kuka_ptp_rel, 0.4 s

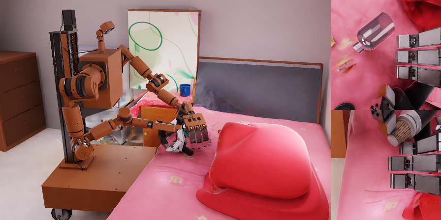R joints 96 -92 -123 -104 -56 44 30, 421 -174 33, -19 -20 -96, -60 80 -5, 18, tips -135 -55 129, -138 -97 121, -91 -103 116, -71 -129 105. L joints -138 -104 -55 20 -116 -49 -62, 528 -89 28, -9 24 -97, 86 -47 -19, 35, tips -132 64 126, -131 103 125, -107 130 125, -83 154 113. Camera 570 -1773 860, -10 93 -34, 99 11 0

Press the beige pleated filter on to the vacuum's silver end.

R: PTP_REL {A1 -0.33, A2 -0.20, A3 -0.31, A4 -0.07, A5 -0.65, A6 0.11, A7 0.28}
R: GRIP(16.6)
L: GRIP(34.9)
